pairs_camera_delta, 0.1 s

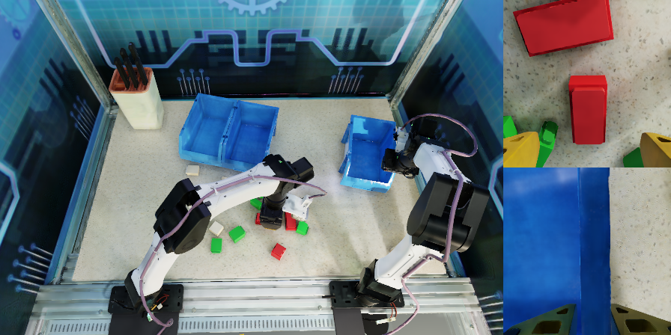R 453 -3 975, 7 16 98, 97 20 -10, 20. L 62 138 898, 0 52 85, -19 84 -51, 60. Camera 918, 1 -51 -86

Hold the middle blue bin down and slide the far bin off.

R: position x=-1 y=+7 z=+4 rotation rx=-1.2 ry=-0.4 rz=+0.4 grip=+26 | L: position x=-1 y=+13 z=+39 rotation rx=+0.6 ry=-0.3 rz=-0.8 grip=+1
